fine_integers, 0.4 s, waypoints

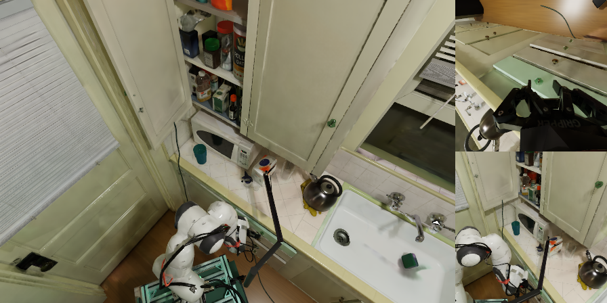R 132 -460 -107, -18 -65 -74, 69 45 -57, 61. Camera -208 -160 1372, 55 -19 -81, -33 -95 0
13164,-45959,-10664,11550,25851,-10898,6065

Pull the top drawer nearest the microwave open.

12276,-51028,-14839,11517,25878,-10917,6032
